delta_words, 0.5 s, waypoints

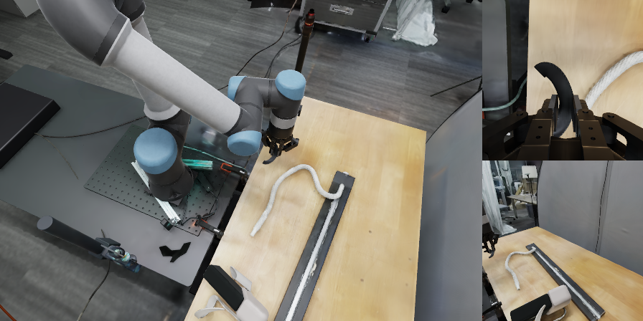R 121 739 481, -2 100 -6, 95 0 -30, 14. Camera 845, 0 86 51, 100 0 0

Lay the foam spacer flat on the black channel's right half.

R right 84 down 15 near 198 cw 5 close 14
